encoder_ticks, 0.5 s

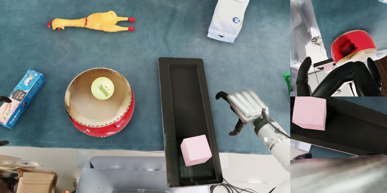R joints 20 -69 0 -112 -74 63 -36, 312 -254 107, 1 48 -88, 95 27 15, 105, tips -22 64 140, -28 158 141, -31 76 88, -43 82 70, -59 83 58. L joints -4 -59 5 -99 92 79 -5, 276 377 157, 21 -69 -69, 95 -1 30, 104, tips 31 65 137, 45 159 140, 41 79 87, 54 83 72, 65 79 56. Camera -2 -6 863, 45 -1 -89, -1 -100 0
2278,1261,2043,775,1211,2768,1635,105,-22,64,140,-28,158,141,-31,76,88,-43,82,70,-59,83,58,2002,1380,2105,925,3099,2949,1991,104,31,65,137,45,159,140,41,79,87,54,83,72,65,79,56

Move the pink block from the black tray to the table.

2208,1236,1990,677,1162,2823,1527,105,-22,64,140,-28,158,141,-31,76,88,-43,82,70,-59,83,58,2002,1380,2105,925,3099,2949,1991,104,31,65,137,45,159,140,41,79,87,54,83,72,65,79,56
